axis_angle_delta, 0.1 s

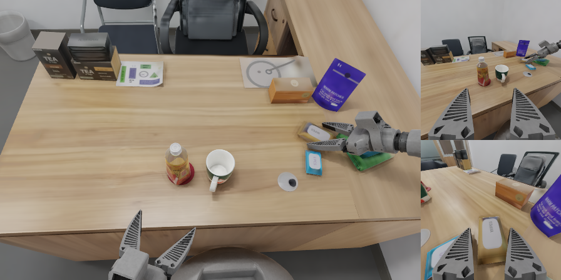R 635 -307 24, 51 54 -67, 73 -69 0, 105. L 316 206 169, 80 -29 -53, -34 -94 0, 119. Camera 183 145 773, 51 -8 -86, -6 -100 6

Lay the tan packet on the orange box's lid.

right position: 0.1 -0.1 0.0; rotation: -0.86 -0.44 0.25 0.3; gripper: 10.4
left gripper: 12.0
